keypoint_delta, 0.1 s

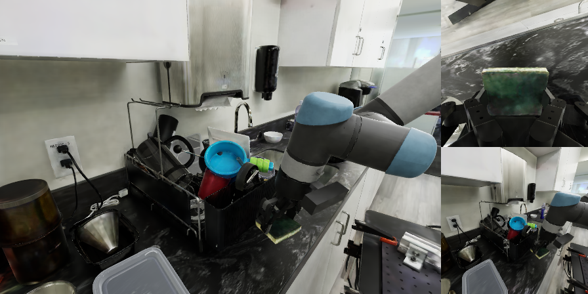R 136 335 407, -12 97 21, -86 0 -51, 69. Camera 588, 0 34 94, 100 0 0

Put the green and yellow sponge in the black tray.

R541437506508500485513500522
